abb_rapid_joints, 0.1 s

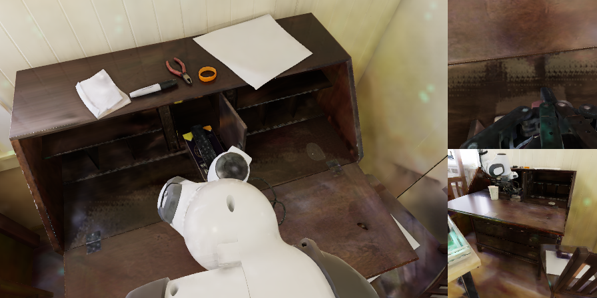R joints 13 24 3 -131 23 176 -28, 594 148 17, 32 15 -94, -39 92 1, 0. Camera 197 69 837, 55 9 -83, 15 -99 0
MoveAbsJ [13.0,23.8,3.1,-130.8,22.9,175.5,-28.2], vmax, fine, tool0;
g_MoveTo 0.3;

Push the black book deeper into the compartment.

MoveAbsJ [12.1,26.6,3.7,-128.2,23.2,177.3,-28.7], vmax, fine, tool0;
